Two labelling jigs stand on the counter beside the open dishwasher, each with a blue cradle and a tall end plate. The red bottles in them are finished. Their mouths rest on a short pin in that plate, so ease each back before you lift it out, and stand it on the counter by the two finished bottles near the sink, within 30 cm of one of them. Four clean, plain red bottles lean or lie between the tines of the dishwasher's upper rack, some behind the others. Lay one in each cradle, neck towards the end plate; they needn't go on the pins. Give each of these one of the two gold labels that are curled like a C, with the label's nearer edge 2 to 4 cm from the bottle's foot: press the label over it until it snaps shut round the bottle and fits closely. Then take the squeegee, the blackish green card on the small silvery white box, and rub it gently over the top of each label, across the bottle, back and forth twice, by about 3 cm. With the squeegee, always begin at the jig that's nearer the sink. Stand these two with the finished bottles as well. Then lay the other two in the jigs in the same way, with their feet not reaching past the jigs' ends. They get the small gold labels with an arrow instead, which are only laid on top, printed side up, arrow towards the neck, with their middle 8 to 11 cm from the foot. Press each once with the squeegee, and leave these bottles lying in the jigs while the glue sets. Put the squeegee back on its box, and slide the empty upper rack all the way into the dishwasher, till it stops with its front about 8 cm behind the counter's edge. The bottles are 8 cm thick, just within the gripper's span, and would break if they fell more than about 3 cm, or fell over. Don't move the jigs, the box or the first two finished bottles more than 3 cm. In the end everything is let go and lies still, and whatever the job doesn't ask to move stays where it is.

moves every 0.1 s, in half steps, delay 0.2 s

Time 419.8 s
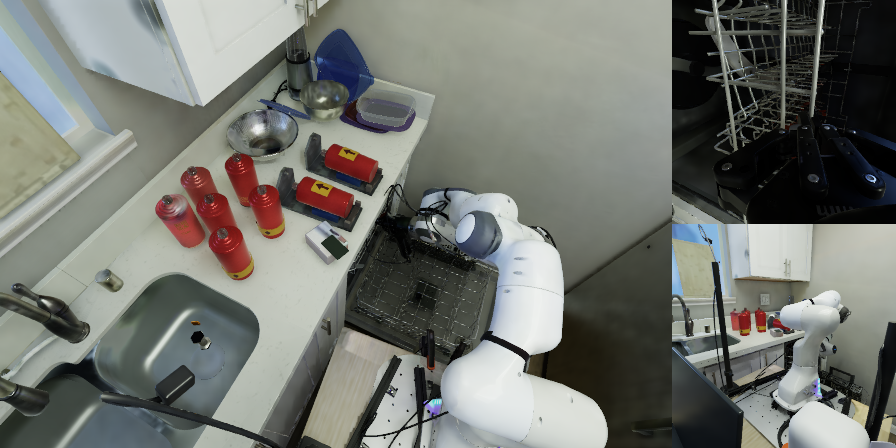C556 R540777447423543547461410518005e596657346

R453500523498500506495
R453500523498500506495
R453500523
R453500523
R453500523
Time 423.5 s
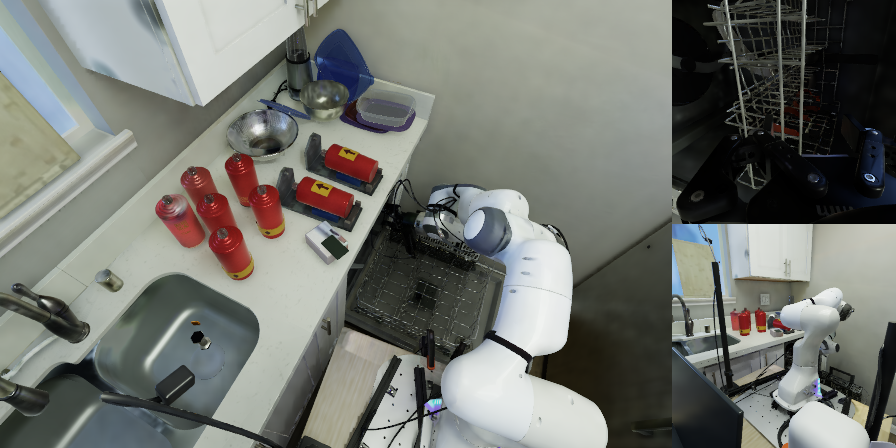C556 R547770448423540550466408520078e600651345

R561472429500492496500
R554476430500492496500
R550478433500492496500
R549478437499492497500
R546480440501492498500
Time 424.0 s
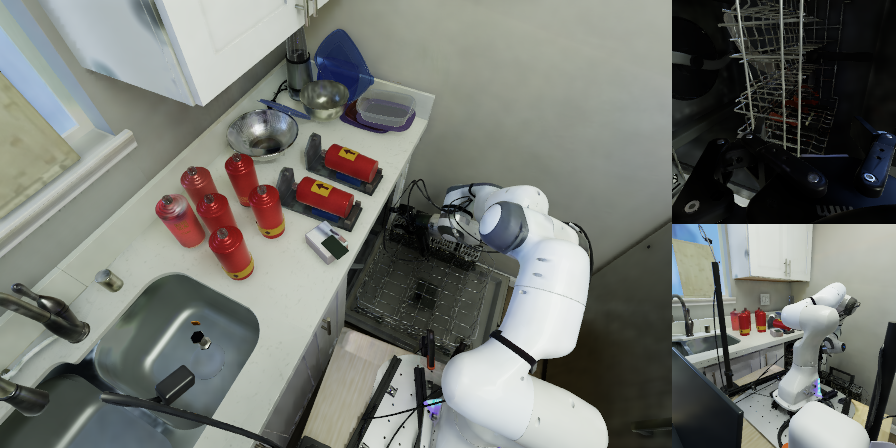C556 R557766443423540550466408521088e605644342

R540482442501492498500
R537484446501492498500
R537484446501492496500
R537484447501492496500
R534484449501492496500
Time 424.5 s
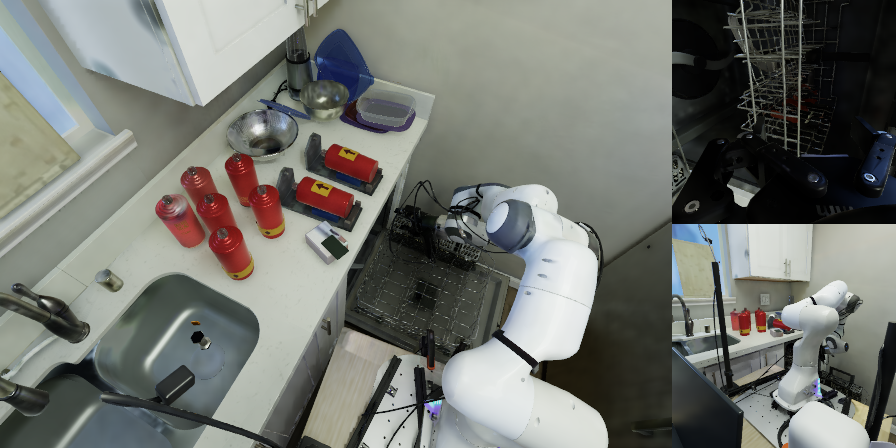C556 R561764440423540549466408521088e608642341

R529484451501494496500
R524488453501494498500
R521488454501494498500
R520490456501494498500
R520490456501494498500
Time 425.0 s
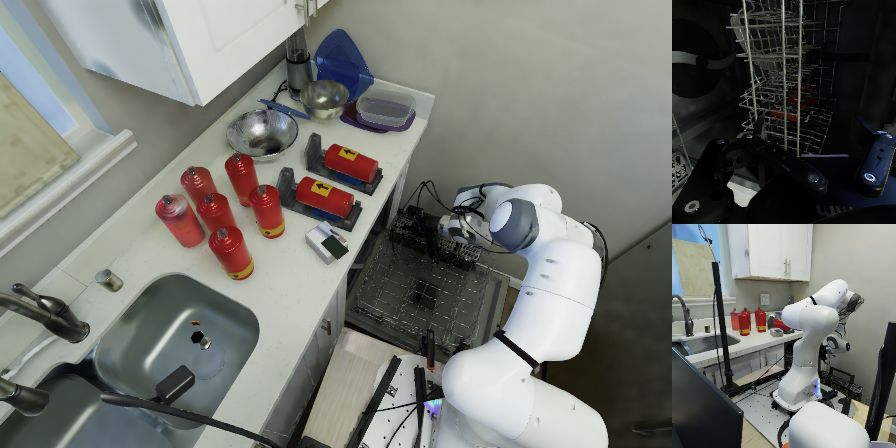C556 R563763439423540549465408520088e609640340

R519492460499494497500
R511496466
R499500474
R491504484
R489506494
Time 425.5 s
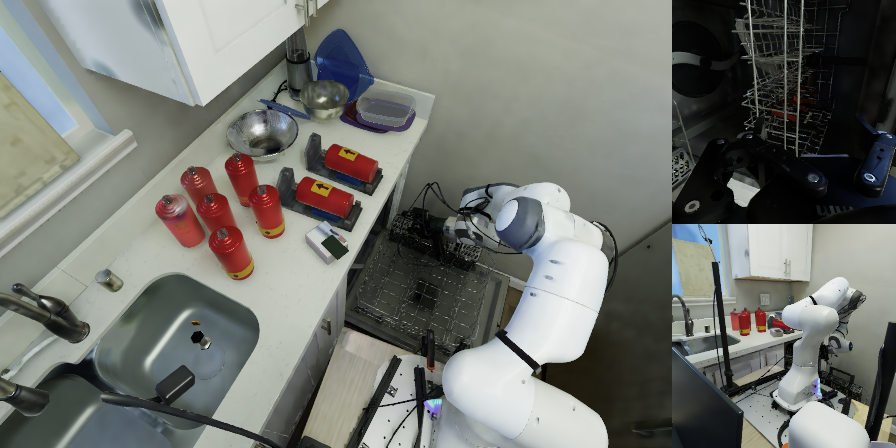C556 R567761435422541548464409519088e610637339

R493506502
R495504507
R497504509
R497504509
R499504508
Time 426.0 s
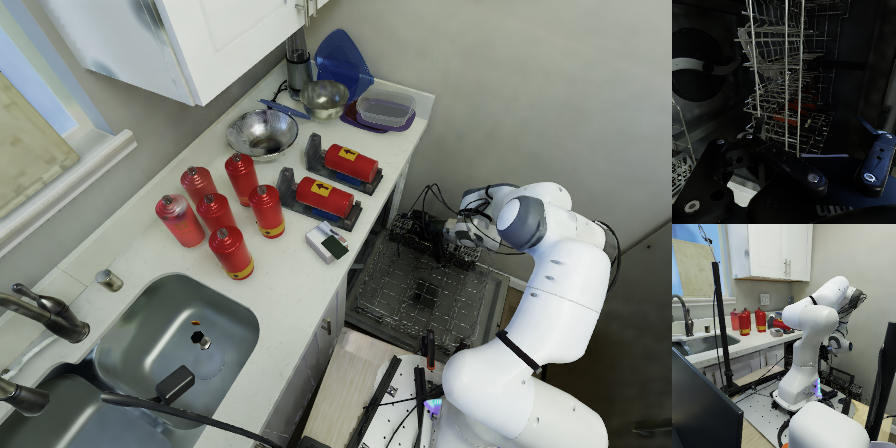C556 R566761432421541546464409520088e610636338

R501504509
R503504510
R504504508
R504506506
R503506503
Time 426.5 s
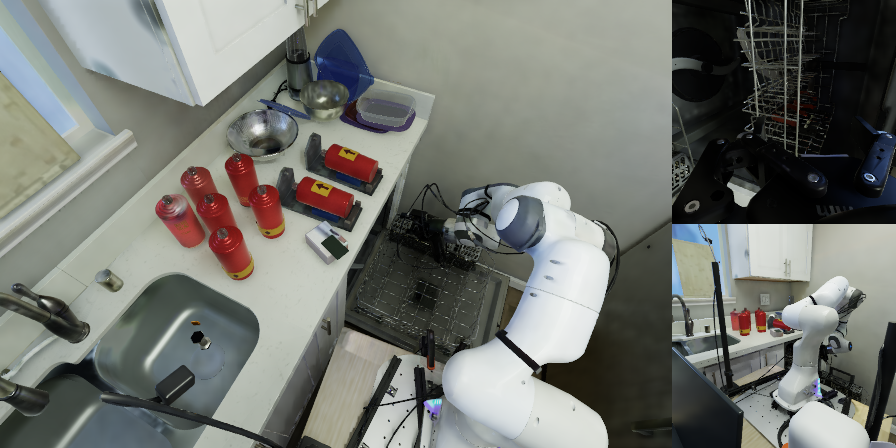C556 R565761433421541546464409519088e610636339

R501508503
R502508501
R502508501
R502506501
hold
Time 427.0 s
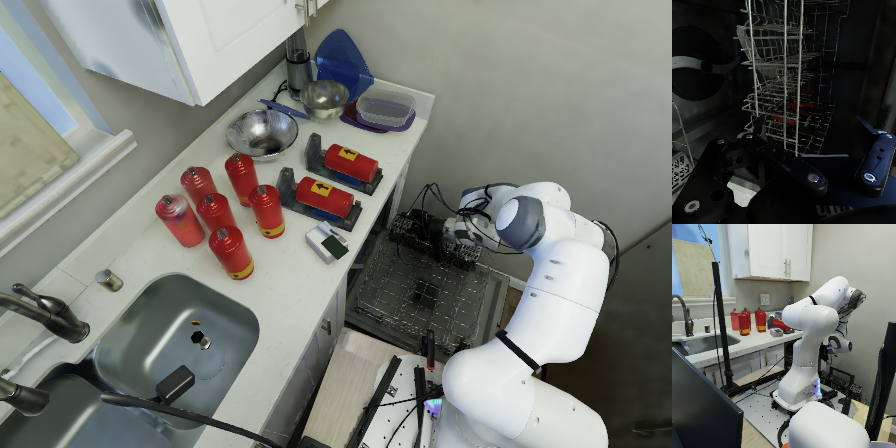C556 R566761433421541546464409519088e610636339

hold
hold
hold
hold
hold
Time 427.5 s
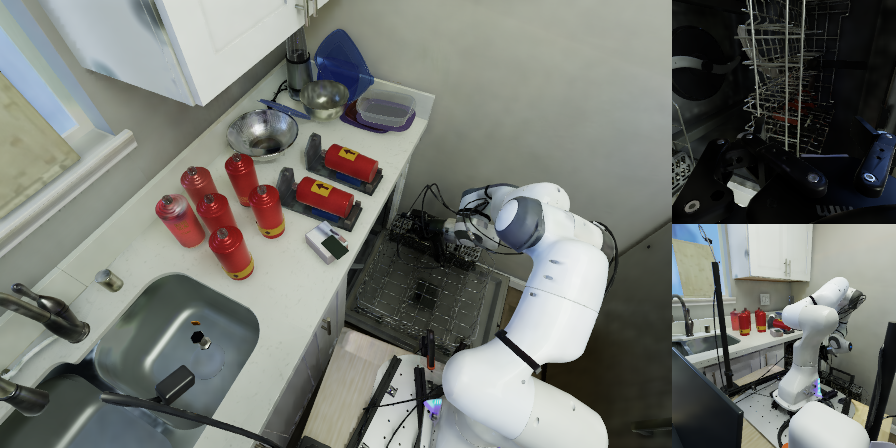C556 R566762433422541547464409519088e610637339

hold
hold
hold
hold
hold
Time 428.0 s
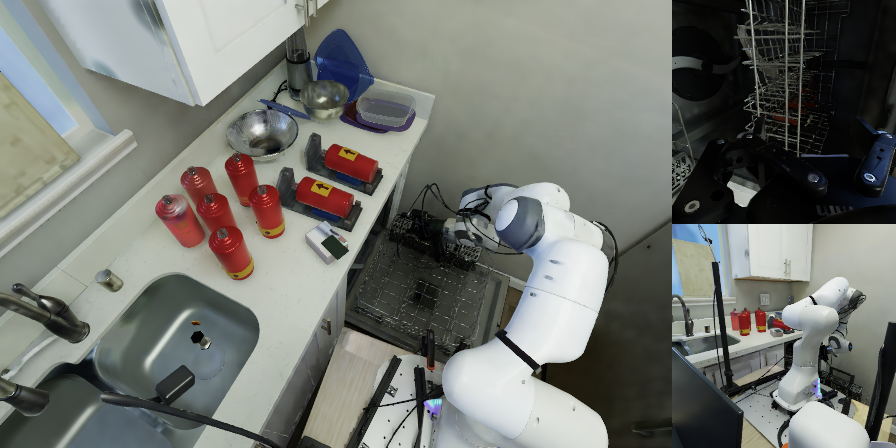C556 R566762434422541547464409519088e610637339

hold
hold
hold
hold
hold
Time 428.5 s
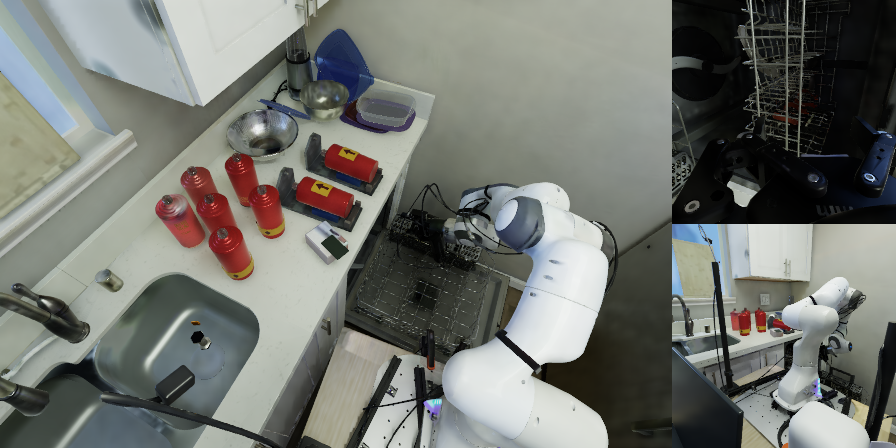C556 R566762434422541547464409519088e610637339

done
